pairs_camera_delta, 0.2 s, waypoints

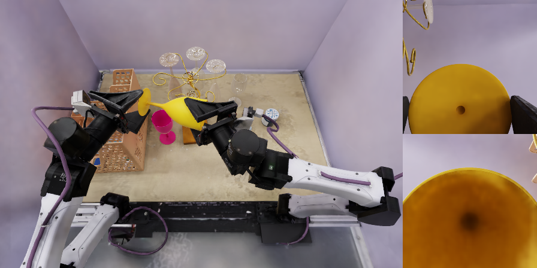R -25 -60 541, -45 -79 43, -2 49 87, 81. L -165 -85 553, 47 -78 42, 1 -47 -88, 76. Camera 859, 0 -48 -88

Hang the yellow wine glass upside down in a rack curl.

R: rotation rx=+0.3 ry=+0.3 rz=-0.6 grip=+6 | L: position x=+0 y=+0 z=-1 rotation rx=+0.1 ry=+0.6 rz=+0.1 grip=-16
